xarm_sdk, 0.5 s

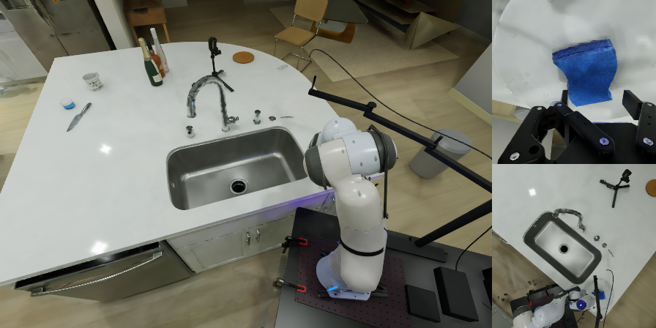R 581 23 49, 46 -23 -86, 43 90 -1, 75. Camera -308 298 978, 58 17 -80, 27 -96 0
arm.set_servo_cartesian([580.5, 23.3, 48.7, -179.6, 31.1, 154.8])
arm.set_gripper_position(718)

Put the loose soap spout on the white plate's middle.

arm.set_servo_cartesian([600.4, 90.5, 65.3, -179.7, 35.9, 155.4])
arm.set_gripper_position(716)
